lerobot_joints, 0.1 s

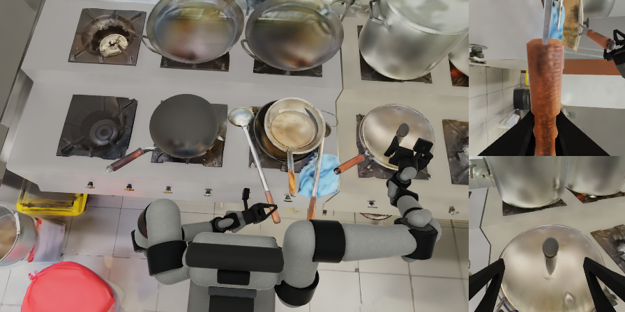R joints -55 75 -94 -71 106 -37 -7, 435 -585 240, 92 -27 -30, -29 -96 -1, 88. L joints 2 31 -69 -87 89 -4 -25, 231 -148 -2, 39 -91 -14, 0 -15 99, 16. Camera -31 0 1286, 34 2 -94, 5 -100 0
{"right_j1.pos": -55.5, "right_j2.pos": 75.4, "right_j3.pos": -94.0, "right_j4.pos": -70.7, "right_j5.pos": 106.1, "right_j6.pos": -36.8, "right_j7.pos": -6.8, "right_grip.pos": 98, "left_j1.pos": 2.2, "left_j2.pos": 30.7, "left_j3.pos": -69.3, "left_j4.pos": -87.2, "left_j5.pos": 88.9, "left_j6.pos": -4.4, "left_j7.pos": -25.5, "left_grip.pos": 18}

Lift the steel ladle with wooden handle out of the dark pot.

{"right_j1.pos": -55.5, "right_j2.pos": 75.4, "right_j3.pos": -94.0, "right_j4.pos": -70.7, "right_j5.pos": 106.1, "right_j6.pos": -36.8, "right_j7.pos": -6.8, "right_grip.pos": 100, "left_j1.pos": -1.5, "left_j2.pos": 36.8, "left_j3.pos": -69.2, "left_j4.pos": -87.5, "left_j5.pos": 89.0, "left_j6.pos": 1.7, "left_j7.pos": -30.8, "left_grip.pos": 0}
